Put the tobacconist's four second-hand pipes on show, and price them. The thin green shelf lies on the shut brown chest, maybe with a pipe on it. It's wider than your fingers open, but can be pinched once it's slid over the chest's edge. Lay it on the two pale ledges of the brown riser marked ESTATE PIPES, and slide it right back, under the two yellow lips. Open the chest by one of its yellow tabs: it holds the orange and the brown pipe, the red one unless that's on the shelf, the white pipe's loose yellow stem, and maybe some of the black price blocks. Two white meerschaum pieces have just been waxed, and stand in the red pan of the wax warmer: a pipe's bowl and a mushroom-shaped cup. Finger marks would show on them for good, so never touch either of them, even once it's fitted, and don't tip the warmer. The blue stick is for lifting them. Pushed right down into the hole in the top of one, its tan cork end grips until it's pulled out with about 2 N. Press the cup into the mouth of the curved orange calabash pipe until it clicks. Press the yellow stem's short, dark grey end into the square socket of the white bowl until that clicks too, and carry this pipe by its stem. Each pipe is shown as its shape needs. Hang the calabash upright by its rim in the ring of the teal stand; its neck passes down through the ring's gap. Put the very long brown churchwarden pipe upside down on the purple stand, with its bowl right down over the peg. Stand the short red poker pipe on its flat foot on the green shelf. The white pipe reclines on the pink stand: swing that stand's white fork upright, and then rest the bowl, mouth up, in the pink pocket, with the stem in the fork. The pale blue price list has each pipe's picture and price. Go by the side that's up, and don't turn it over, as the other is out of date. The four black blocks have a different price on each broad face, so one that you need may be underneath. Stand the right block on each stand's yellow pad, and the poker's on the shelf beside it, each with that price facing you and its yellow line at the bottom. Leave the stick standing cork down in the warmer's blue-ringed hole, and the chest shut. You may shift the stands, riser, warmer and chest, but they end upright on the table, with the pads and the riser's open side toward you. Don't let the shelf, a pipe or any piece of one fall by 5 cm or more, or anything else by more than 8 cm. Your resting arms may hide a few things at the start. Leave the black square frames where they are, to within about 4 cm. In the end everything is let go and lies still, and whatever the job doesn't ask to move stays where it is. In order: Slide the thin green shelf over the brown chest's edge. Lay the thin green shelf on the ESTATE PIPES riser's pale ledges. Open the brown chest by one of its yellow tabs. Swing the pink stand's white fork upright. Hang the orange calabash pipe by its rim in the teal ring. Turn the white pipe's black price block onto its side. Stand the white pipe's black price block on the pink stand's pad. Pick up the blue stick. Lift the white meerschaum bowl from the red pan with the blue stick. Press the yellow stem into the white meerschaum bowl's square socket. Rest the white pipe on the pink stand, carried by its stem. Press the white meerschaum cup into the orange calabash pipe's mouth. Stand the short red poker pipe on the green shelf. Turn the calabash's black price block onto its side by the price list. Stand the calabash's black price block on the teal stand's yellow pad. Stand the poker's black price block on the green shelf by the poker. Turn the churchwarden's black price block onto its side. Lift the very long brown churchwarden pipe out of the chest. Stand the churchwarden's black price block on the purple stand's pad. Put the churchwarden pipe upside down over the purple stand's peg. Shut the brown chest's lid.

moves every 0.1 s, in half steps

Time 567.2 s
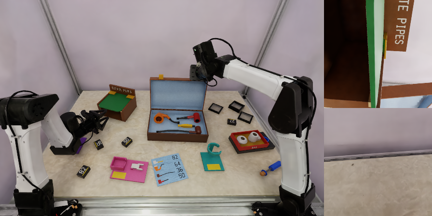C540 R543594430501555583600502498022 L432633400552508585502400509042

R492528534
R492528530
R491528527
R491528527
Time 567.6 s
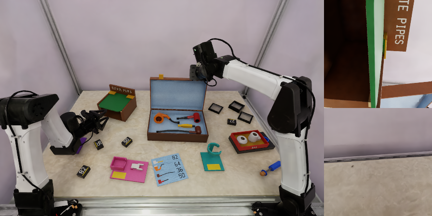C540 R543594431501555584600502498022 L432633400552508585502400509042

R491528527
R491526522
R492524512
R496520503
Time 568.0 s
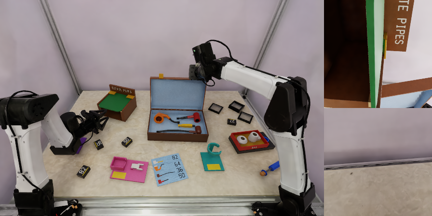C540 R543595434502552585600501497022 L432633400552508585502400509042

R497520501
R497520501
R498520499
R499518497
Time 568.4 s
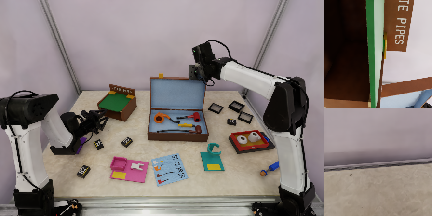C540 R543595435502552586600501497022 L432633400552508585502400509042

R500518496
R500518496
R500516496
R500516496
R500516496
R500516496
R500516496
R500516496
R500516496
R499508497498500499490
R500500500500500500490
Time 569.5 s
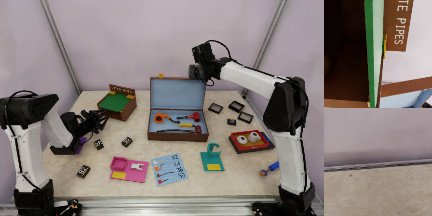C540 R543595435502551586600501497022 L432633400552508585502400509042

R500500500500500500526
R500500500500500500526
R500498500500500500521
R504474496
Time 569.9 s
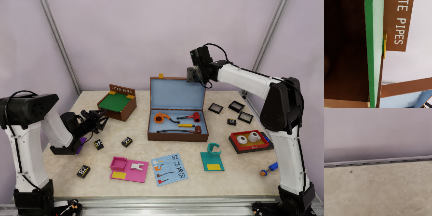C540 R542599436502553585600501497047 L432633400552508585502400509042

R507470490
R506470492
R506472492
R506472492
R506472492
R506474492
R504474496
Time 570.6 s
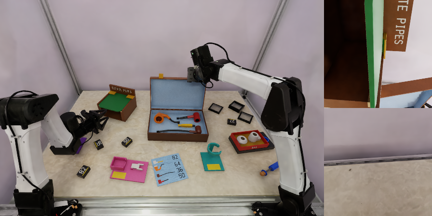C540 R543598435502554584600500497047 L432633400552508585502400509042

R503478499
R501488503
hold
R498502504
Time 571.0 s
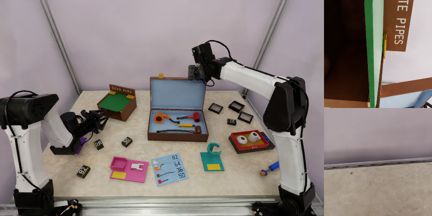C540 R543595434502553585600501497047 L432633400552508585502400509042

R498502504
R498502504
R498502504
R498502504
R498502504
R498502504
R498502504
R498502504
R500488478 L517494488498506513500
R501476449 L532488476496512527500
R501474445499500497500 L534488472495512529500
R477462438500490500496 L545502460491516536500
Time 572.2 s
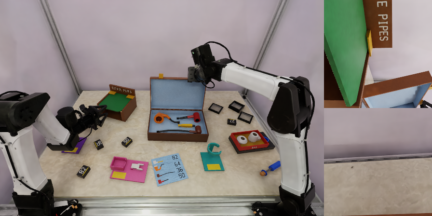C540 R541594430501553585600500499047 L433625400553508584510401503042

R458454441502482501500 L552534448482520540500
R466476452499484497500 L544558451476516535500
R461520456494480495500 L539556452478516536500
R461556461491476491500 L536558455479514534500
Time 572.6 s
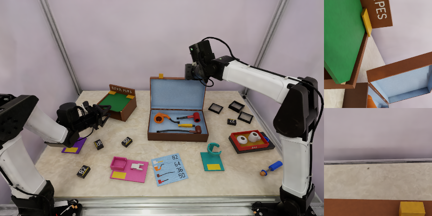C540 R535590424495551586600502505044 L439624396557518580524403504042

R456580463491472491500 L537558451480516537500
R460558472494476495500 L533548460483514530500
R455546469497474496493 L530544461485516530500
R455538469501474498493 L529544463487516531500
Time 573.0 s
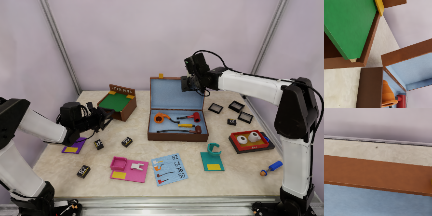C540 R530602420489555583599498514039 L443627391559529576536407507042

R453558464497472496500 L536540464488518534500
R460552467497474496500 L533530469493518528500
R460548464498474499500 L534528472493518528500
R460550460500472500500 L532530471492518530500
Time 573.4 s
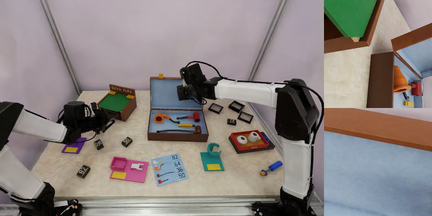C540 R526612415483557580597496524037 L447629388560537571547412506042

R459562451499470497500 L536530467490522533500
R465542458501472498500 L531524473493518528500
R464534455502472501493 L528526471493518528500
R467530455504470502493 L528534469492520530500
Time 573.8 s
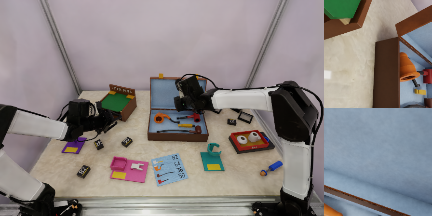C540 R522622410477560577594494533035 L451629385560543567556417503042

R467544444504468502495 L533534465492522534500
R470534452502472501500 L529528472493520528500
R471534450502472501500 L528526471495520529504
R475532447503472504500 L526528470495520529500
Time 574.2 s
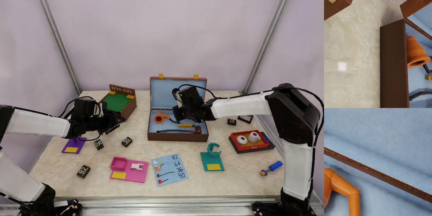C540 R519631402469561573590493544030 L455632382560552561566425499043

R478548436502470501500 L529530468494524530500
R482542442500474500500 L526526470494520526500
R482514464502480501500 L529526468496524531500
R483490485504486504500 L536532462495530538500
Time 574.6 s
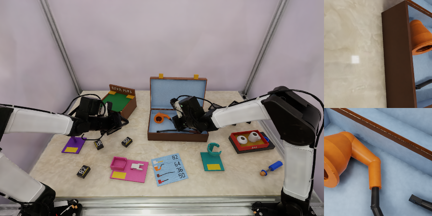C540 R517638395464562570585492551030 L459633379559559555574433493045

R490486493504490504500 L543532454494538544500
R495490491503492504500 L541534449495540547500
R496492489501492503500 L530542443492542547500
R499496488499492502500 L525550436489542550500
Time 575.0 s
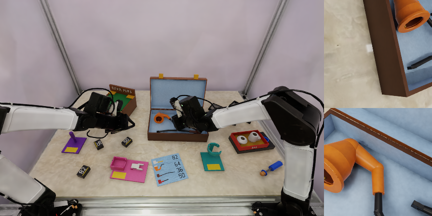C540 R517637395462560570585492553030 L466631375557567547581446477045

R498496490499492502500 L519550434489544550500
R498496495 L518548433489546550500
L510546429490546548500
L506546429489548550500
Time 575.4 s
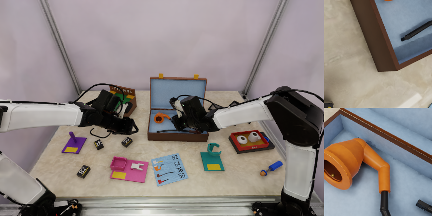C540 R516636394459560569583493555030 L470632369553575538584460463045

R504502502 L504542428490548548500
R504502502 L503538430490550548500
R504502502 L501538429490550548500
L499538430490550548500
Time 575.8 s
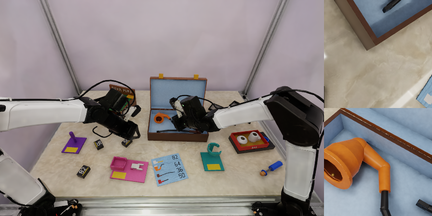C540 R516636394459560569583493556030 L473632361546584528579476443045

L499538430488550547500
L498538432488550547500
L497536434488552547505
L494534435488552547505
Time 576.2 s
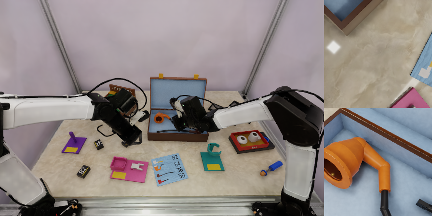C540 R516636394459560569583493556030 L475632355538590520569486429046

L493534437489552546500
L493532437489552546500
L493534438488552547500
L494532439488554547500
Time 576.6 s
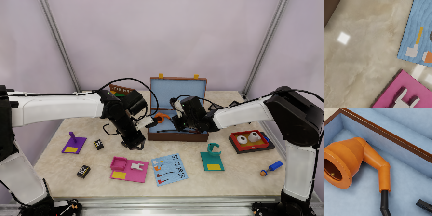C540 R516636394459560569583493556030 L477631350528595513552496415049

L493532443488554547500
L491532442488554547500
L490532444488554547500
L491532446488554547500
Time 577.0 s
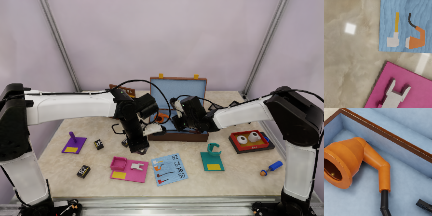C540 R516636394459560569583493556030 L481632345516598507528502404049

L489534450488550547500
L487532454487546545500
L483532458489540541500
L479530461488536539500
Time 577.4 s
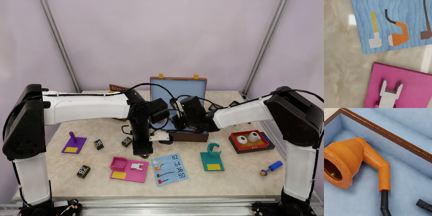C540 R516636394459560569583493556030 L484633341505600505509504400049

L478530463489534537500
L483530463489534537500
L482530464487532536500
L480528468489524532500
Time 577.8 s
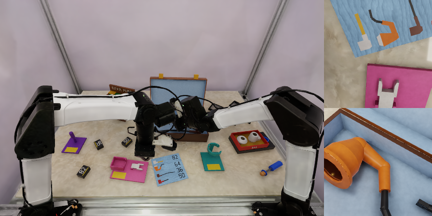C540 R516636394459560569583493556030 L485633340499600504497504400049

L474526472489516528500
L470524474490510524500
L472524475491508522500
L474524476492508521500
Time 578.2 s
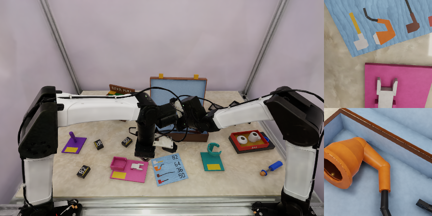C540 R516636394459560569583493556030 L485634339496600504493503400049

L474524476490508520500
L476522477490506520500
L479518483492504516500
L485510490496502509500
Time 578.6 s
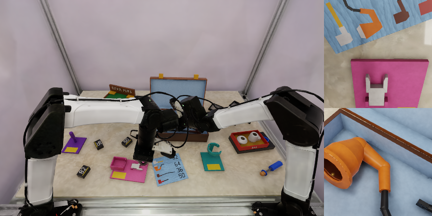C540 R516636394459560569583493556030 L483636337489599500490499400049

L493500496
L498496499
hold
hold
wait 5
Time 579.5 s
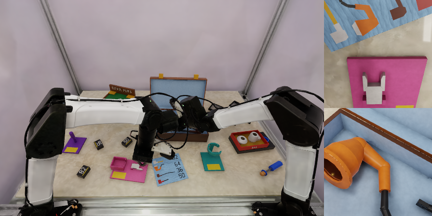C540 R516636394459560569583493556030 L482637336487599499490498401049

hold
L502496501
L502496501
L502496501
L499494506
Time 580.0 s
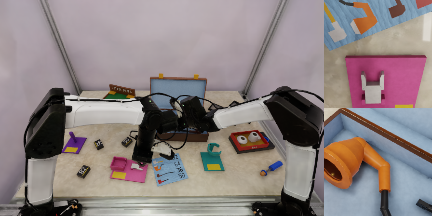C540 R516636394459560569583493556030 L481637336487599499490498401049

L498494513503502499500
L499496511
L497498510
L500498509
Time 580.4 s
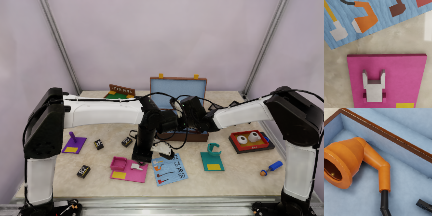C540 R516636394459560569583493556030 L481636336487599500489499401049

L500498509
L499498506
L501498507
L502498505
L502498505
L502498505
L502498505
L502498505
L503498504
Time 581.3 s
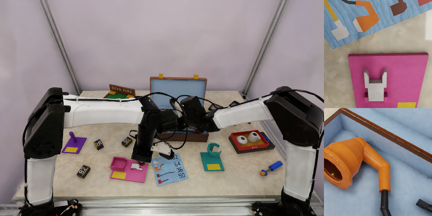C540 R516636394459560569583493556030 L481636337487599501488499401049

hold
hold
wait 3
L490530497498498504500
L479558497496498504500
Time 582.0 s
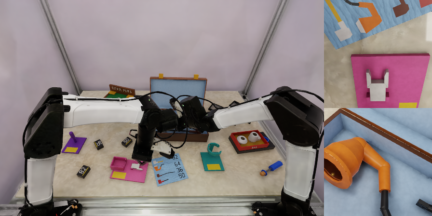C540 R516636394459560569583493556030 L481637337488599501488499401049

L479558497496498504500
L481566497
L493564501
L496566500
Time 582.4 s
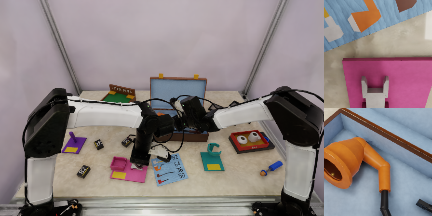C540 R516636394459560569583493556030 L478643337486599500489498401049

L494568499
L496562500
L496562500
L493554496
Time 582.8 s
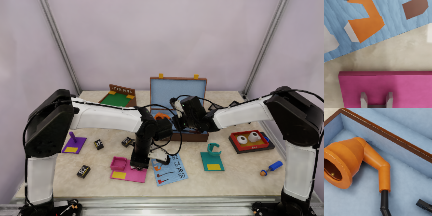C540 R516636394459560569583493556030 L478648337487599500489499401049

L493552496
L491550496
L489550495
L487548494497500505500
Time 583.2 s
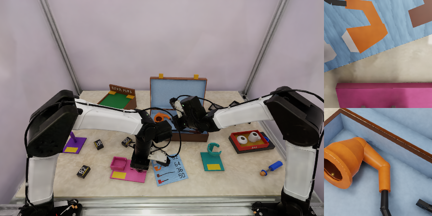C540 R516636394459560569583493556030 L478651338488599501489499401049

L495534497498500504500
L504522502500500500500
L502520501
L500520500
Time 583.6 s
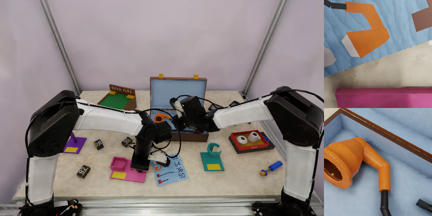C540 R516636394459560569583493556030 L478652338489599501489500401049

L500520500
L498520499
L498520499
L498520499
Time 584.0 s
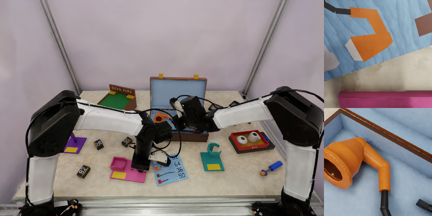C540 R516636394459560569583493556030 L479653338489599501489500401049

L495518497
L493512496
L493506496
L495502497
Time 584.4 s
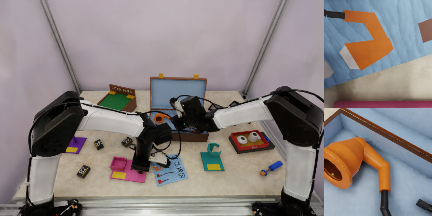C540 R516636394459560569583493556030 L479655338488599501489500401049

hold
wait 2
L496500498499500502495
L498500499499500502495
L498500499499500502492
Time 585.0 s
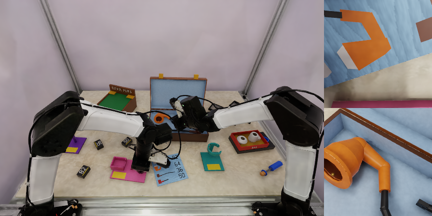C540 R516636394459560569583493556030 L479655338488599500489499401045

L498500499499500502492
L498500499499500502492
L500500500499500502492
L500500500500500500492
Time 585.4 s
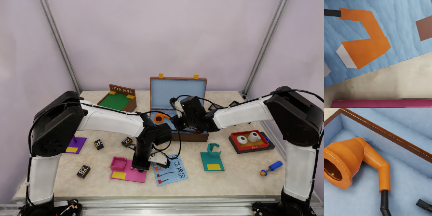C540 R516636394459560569583493556030 L478655338488599500489499401033

L500500500500500500492
L500500500500500500492
L500500500500500500492
L499500502500500500492
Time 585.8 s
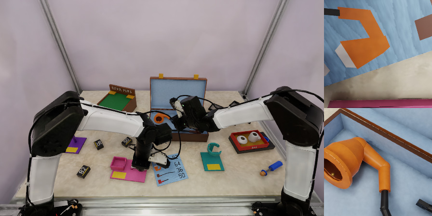C540 R516636394459560569583493556030 L478655338488599500489499401026

L502500501500500500492
L502500501500500500495
L502500501500500500506
hold
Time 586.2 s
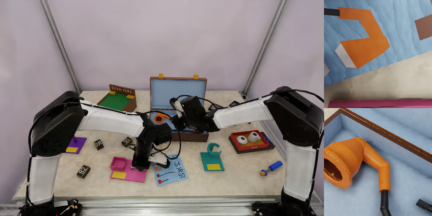C540 R516636394459560569583493556030 L478655338488599500489499401026

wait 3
L504496502499500484500
L508490502498502468500
L512486504496502454500
L513480504494502444500
L518474504494504439500
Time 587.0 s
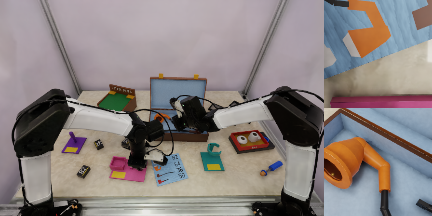C540 R516636394459560569583493556030 L478654338505600498490499401026

L523470503496506436500
L521468502496506436500
L521466502498506437500
L515468501497506438500
